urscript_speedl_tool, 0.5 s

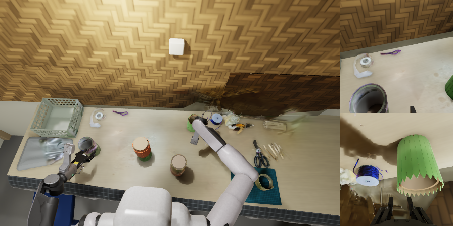R 225 1100 551, 21 82 53, -93 -1 37, 25. L -451 1051 314, 23 61 76, 96 0 -29, 47. Camera 1259, 1 88 48, 100 -2 0

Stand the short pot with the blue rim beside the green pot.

speedl(in_tool([0.000, 0.000, 0.000, 0.00, 0.00, 0.00]), a=5) # right
rq_move(162) # right
speedl(in_tool([0.023, -0.039, 0.040, 0.00, -0.18, 0.00]), a=5) # left
rq_move(89) # left
